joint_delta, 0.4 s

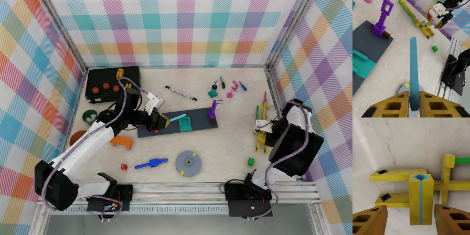R joints -31 92 61 -63 -7 -106, 231 -422 70, 1 13 -99, 96 -27 -2, 45. L joints -30 70 59 -30 42 -4, 234 44 242, 14 -85 -50, -76 -42 50, 8. Camera -163 1 960, 50 1 -87, -1 -100 -1

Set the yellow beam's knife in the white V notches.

R510524471571496510501 L500500500500500500492
